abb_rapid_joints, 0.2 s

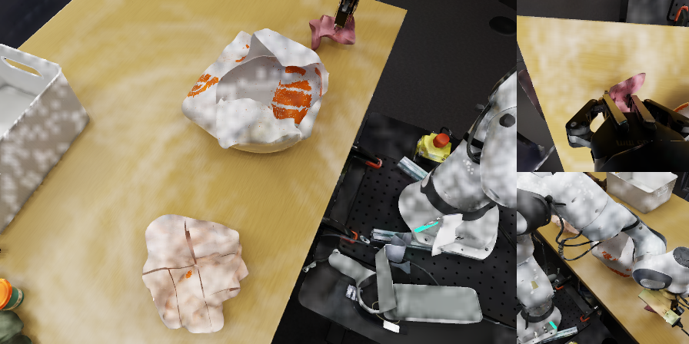R joints 0 1 -42 -138 8 142 -51, 381 -324 57, 7 1 -100, -6 100 1, 39. Camera 240 437 658, 20 -40 -89, -89 -46 1
MoveAbsJ [0.5,1.1,-41.8,-138.3,8.1,141.9,-51.4], vmax, fine, tool0;
g_MoveTo 38.5;

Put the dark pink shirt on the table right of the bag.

MoveAbsJ [0.0,2.3,-42.0,-138.9,11.9,142.9,-54.7], vmax, fine, tool0;
g_MoveTo 78.3;
